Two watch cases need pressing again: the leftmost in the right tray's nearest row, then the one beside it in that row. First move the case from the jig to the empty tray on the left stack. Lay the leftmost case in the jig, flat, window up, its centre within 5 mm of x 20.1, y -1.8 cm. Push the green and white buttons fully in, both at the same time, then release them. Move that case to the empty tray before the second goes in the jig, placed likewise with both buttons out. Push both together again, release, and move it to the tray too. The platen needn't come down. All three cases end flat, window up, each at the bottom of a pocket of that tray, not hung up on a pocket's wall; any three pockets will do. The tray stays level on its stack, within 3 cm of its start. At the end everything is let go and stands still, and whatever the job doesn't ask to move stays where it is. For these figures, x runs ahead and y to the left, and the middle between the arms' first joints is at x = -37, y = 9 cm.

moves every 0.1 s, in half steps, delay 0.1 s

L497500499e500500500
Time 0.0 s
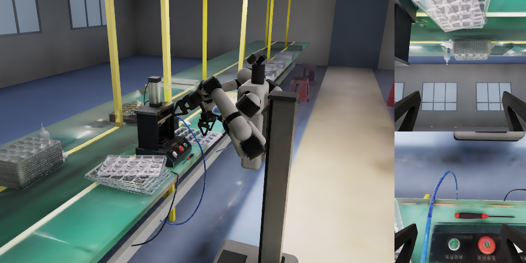C520 R514676734500600502464502407089e588602766 L476613629427563529463500407089e550626561

R503502497 L494502496e498502501
R503502497 L487506494501496497500e496502500
R501500497 L482508492503494497500e494504500
L474508489506492498500e492506501
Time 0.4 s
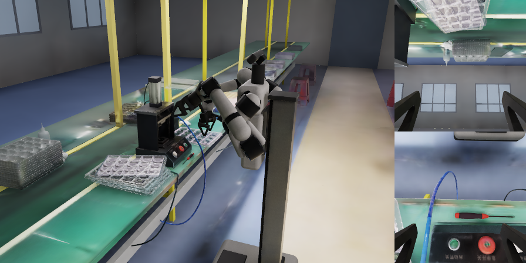C520 R514676734500600502464502407089e588602766 L475614629428563528464500407089e550626561

R500500496 L468510485506490498500e490508502
R501502497 L463514483505490496500e488508503
L459514484507490495500e484508502
L456518483507488495500e482510503
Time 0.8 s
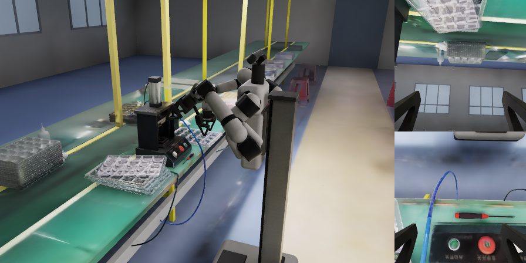C520 R514676734500600502464502407089e588602766 L467617626429565526470505405089e547627562

L454520482507486495500e482512503
L452524483507486495500e480512504
L451528485506486493500e478512505
L451534490506486493500e476514505
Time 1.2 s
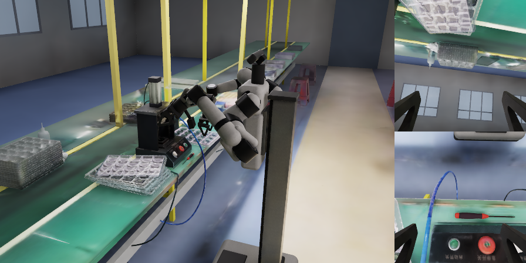C520 R514676734500600502464502407089e588602766 L458623623430568523479511403089e543629562

L449536491504486494500e474514506
L453538495503488492500e473514509
L454540499503488492500e471514509
L455540505504488494500e472514511
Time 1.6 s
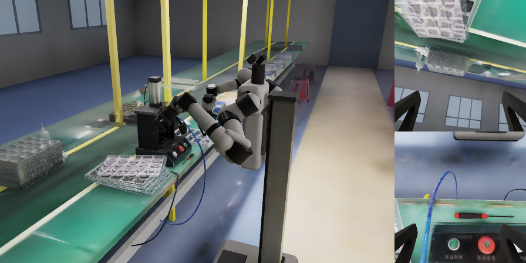C520 R514676734500600502464502407089e588602766 L448632622433572518488514402089e538632564

L457544511504490494500e470514512
L461544520501492493500e468514513
L464544528501492493500e467512515
L468542532500494496500e467512515
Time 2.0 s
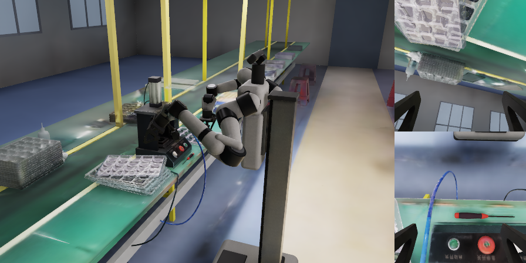C520 R514676734500600502464502407089e588602766 L441642625436575516495516401089e532634566

L473542539500496496500e468512517
L478542546498498494500e467510520
L482536551e465508521
L487530557497500499500e467506520
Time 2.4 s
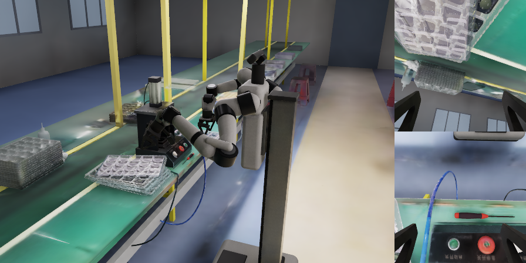C520 R514676734500600502464502407089e588602766 L436653633439578513498515401089e526636569

L493530563497502499500e468506522
L499526567497504499500e469504524
L504522569496506502500e469502524
L510520572496508502500e470500523
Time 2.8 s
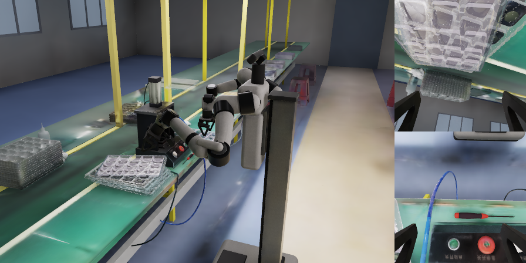C520 R514676734500600502464502407089e588602766 L436661646441580513495513401089e520637574

L514514572495508504500e471498525
L518510570496508506500e473498524
L524506570496508506500e475496523
L529506570496510506500e475494523
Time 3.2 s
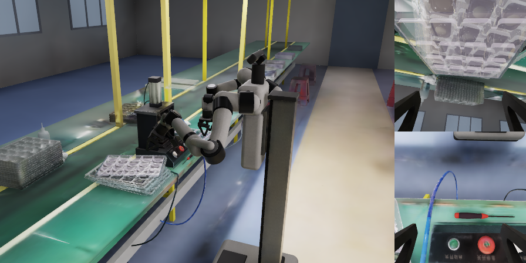C520 R514676734500600502464502407089e588602766 L441666662441579514488509401089e514637579

L532502569496512506500e475494523
L533498564497512508500e479492522
L536496561497510508500e480492521
L539494558497510508500e482492520
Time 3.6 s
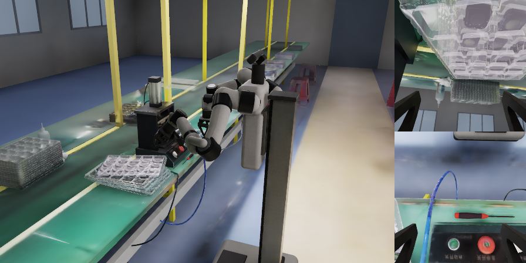C520 R514676734500600502464502407089e588602766 L448668674439578516480505402089e510636582

L541492553499512509500e483492518
L539492549499512509500e487490516
L540494544499512507500e487490516
L538494541499510507500e487492516
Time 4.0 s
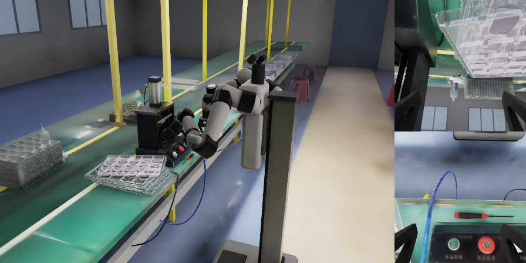C520 R514676734500600502464502407089e588602766 L458668686437575521470503404089e507634586

L532494532499508507500e490492513
L533494528500508506500e491492510
L526492522500506506500e493492509
L525494520500506504500e493494509
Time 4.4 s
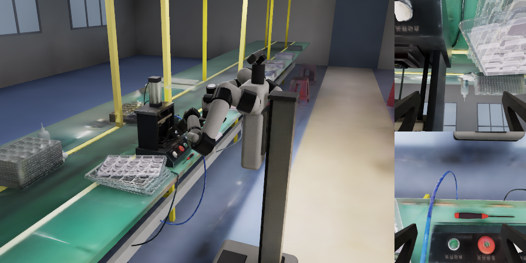C520 R514676734500600502464502407089e588602766 L463668690436573524466501406089e505632588

L519496516500504504500e495496509
L515496511499504503500e496496506
L509496505e497498503
L503496503e497498503
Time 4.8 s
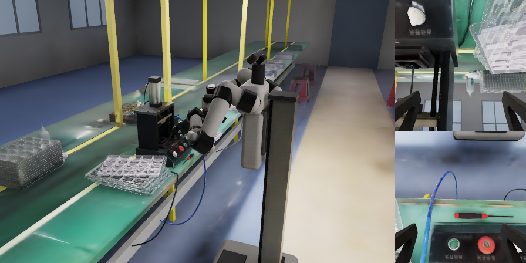C520 R514676734500600502464502407089e588602766 L467668693435571526463500407089e504632589

L503498503
L503500503
hold
hold
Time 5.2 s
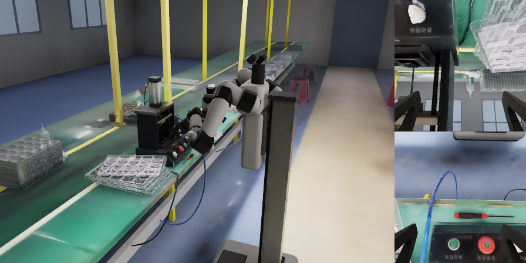C520 R514676734500600502464502407089e588602766 L467667693435571526463500407089e504631589

hold
hold
R502502521502500504495
R506506541503502507495
R512512577507502512490
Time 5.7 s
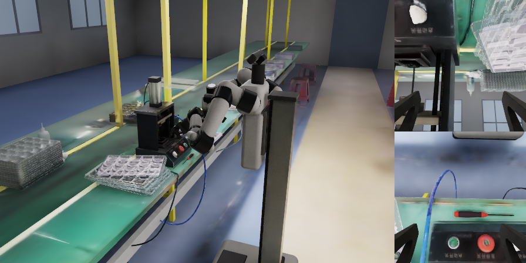C520 R514676735498600502464501407086e589600766 L467667693435571526463500407089e504631589

R517518595507502517490 Le488468496
R519522605509504516490 L498506522501500502495e478476520
R519526600509504516490 L489508543499500503495
R513532596509504516490 L492522587501500502490
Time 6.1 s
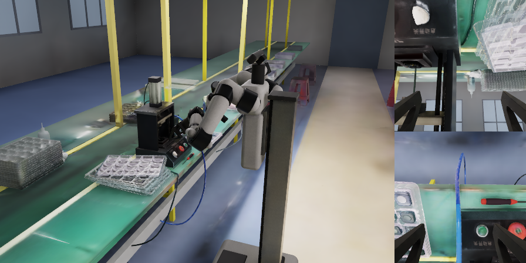C520 R515679753485599506462500407070e595589765 L467668696434571526463499407086e502629593

R512534599509504516490 L503524624502502499490
R507544597507504517490 L502526633502502499490e482534626
R506554599508504519490 L503520628504502500490e488520619
R506558588507504517490 L498514600503502503490
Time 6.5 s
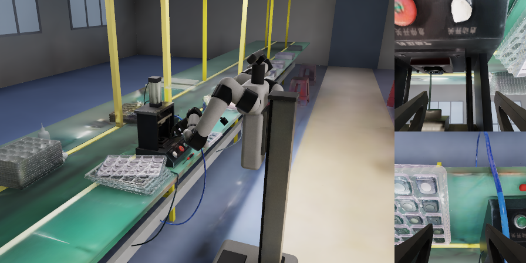C520 R515685773471595513460500408054e596586765 L466674717435572525463499407070e499637612

R505556576505502513493 L494512576503502501490
R499548550502500510500 L486514551502502499490
R494544533502500510500 L476518536503500501490
R494536517 L475510523503502501494
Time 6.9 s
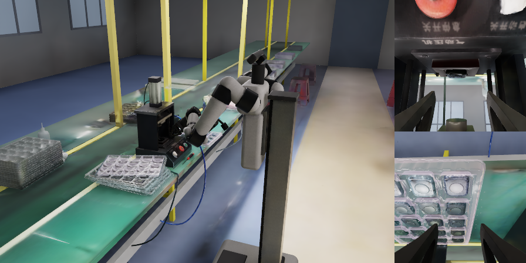C520 R516695788463591518459501409045e596593766 L464678730435571525463499407054e498639626

R497532508 L476508516
R495524504 L479506513
R496520502 L483506511
R499518498 L490500508
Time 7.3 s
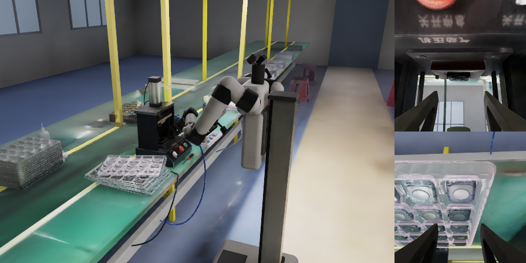C520 R514700790461590518458500409045e596600766 L459680733435571525463499407050e498639629

R499514498 L495496504
R500508500 L497498503
L497498503
L497498503
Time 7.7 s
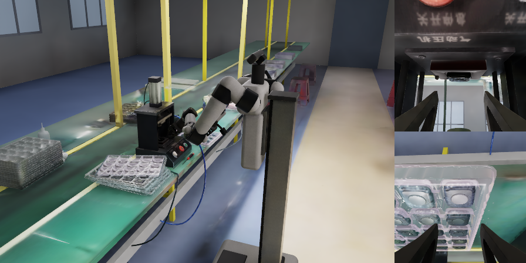C520 R514703790461591518458500409045e596603766 L459680733435571525463499407050e498638629

L497498503
hold
hold
hold
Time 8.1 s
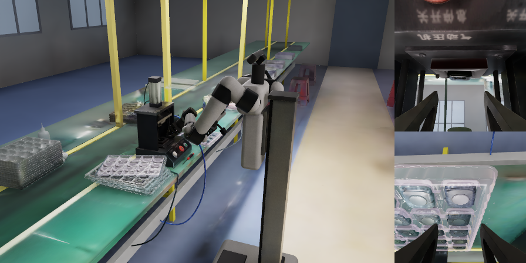C520 R514703790461591518459500409045e596603766 L458680733435571526463500407050e498638630

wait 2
R503514501499502498500 L487506505
R506526504 L474514511
R506528500 L456522518
R504524498 L445524524
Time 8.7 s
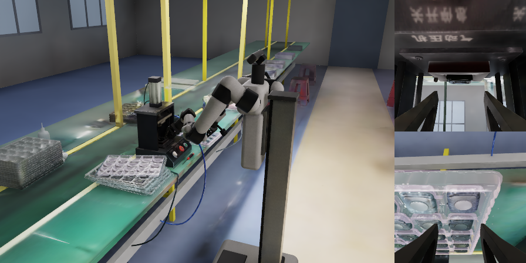C520 R515706791463591518458500409045e596606766 L453683735435571526463500407050e498637632

R499516498 L455518523
R498512501 L469510519
R497510499 L484508513
R498508501 L490506508
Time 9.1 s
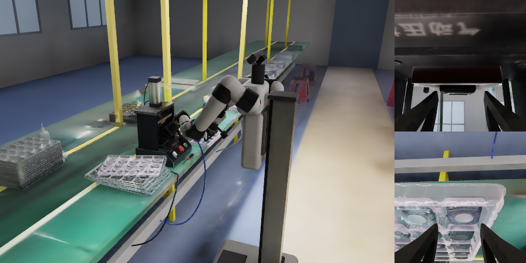C520 R515709791462591518458500409045e596609766 L446686738434571526463500407050e498636637

R497506499 L497508503
R499504498 L496508502
R500502500 L498506501
L498508501
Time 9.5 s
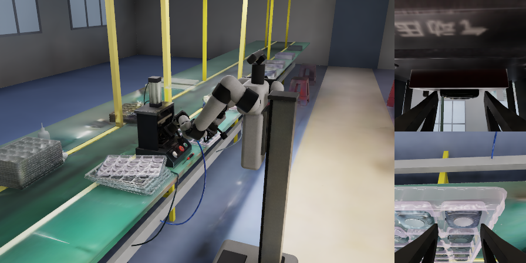C520 R515710791462591517458500409045e596610765 L445688739434570527462499408050e498636639

L499508498
L498510496
L498508496499498498495
L498508496499496498495
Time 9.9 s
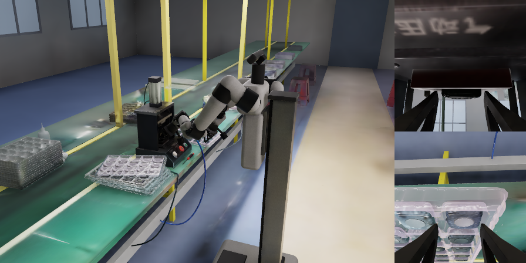C520 R515710791462591518458500409045e596611765 L445688740434570527462499408049e498636639

L498508494500496500490
L498506494500498500490
L500506496499498498490
L503504497499498498492
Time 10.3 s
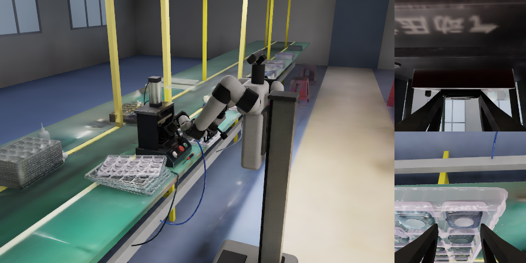C520 R515710791462591518458500409045e596611765 L445688740434570527462500407038e498636640

L502504499500500500495
L502502499500500500495
L504504498499500498505
L504504498
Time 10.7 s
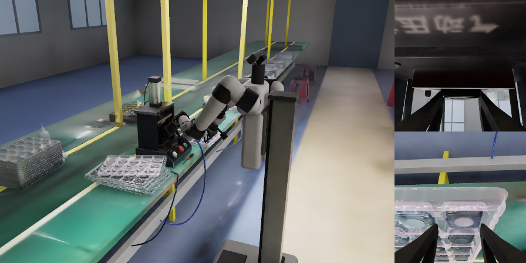C520 R515710791462591518458500409045e596611765 L445688740434570527462500407038e498636640

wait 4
R497506499 L500496500
R497510499 L497490499
R500514500 L497484499
R503514503 L497480497
R506510509 L494480496
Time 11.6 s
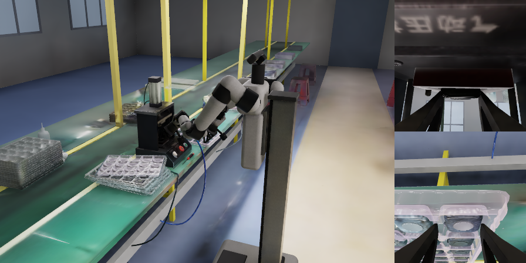C520 R514712791462591517458500409045e596613765 L446687739435572526463501407038e498636639

R512506513 L495478498
R515506516 L513474490
R518506518 L531468485
R515504516 L551468473499498498500
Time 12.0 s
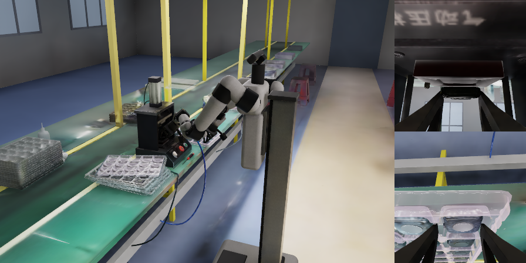C520 R514712792461591516459498409045e596613765 L448684738435571526464501407038e498637637

R513500510 L567476462497494493500
R506498498 L558480451496492491500
R499496487 L545482447497492493500
R495498483 L523484439498490494500
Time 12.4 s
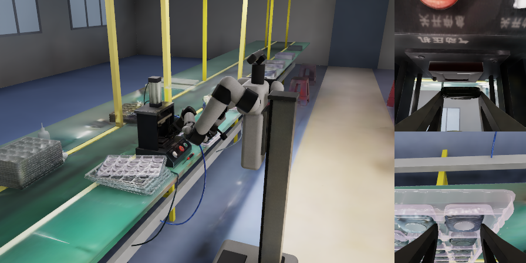C520 R514712792462591518459500409045e596613765 L461679729439576522468501405038e498639627

R491502478 L514488434497492493500
R495504487 L497492419496492491500
R497504488 L484490407496488491500
R497508488 L468488384496484491500e488450406
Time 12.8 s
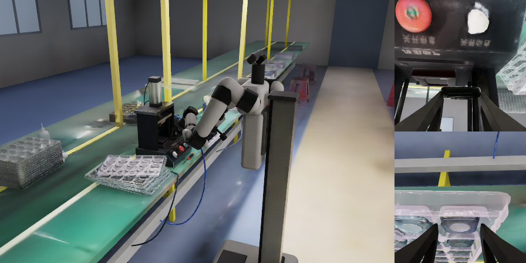C520 R514712791462591519458502409044e596613765 L464678714444581517473502404038e498637614

R497510488 L469490370495484487500e489432394
R497510493 L452486360493484488500
R496510495 L448482368497486488500
R497508499 L449486374497486488500
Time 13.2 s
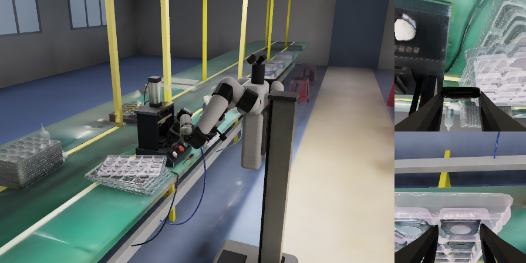C520 R514713791462591519458502409044e596615765 L458678687454589508485501401038e499626595

R498506501 L453492379495488489500e511412426
R497504499 L461498410497492493500e508426451
R499504498 L463496435497494497500
L477510470
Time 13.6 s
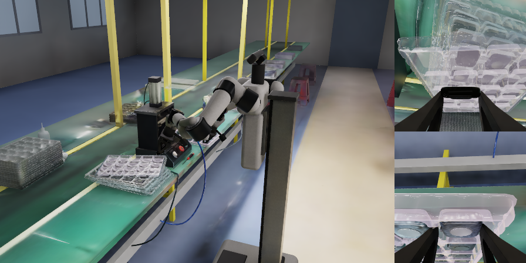C520 R513714792462591518458500409044e595616765 L452678669461592503492500400038e501615584

L482516488
L484514498
L488514503
L490510506
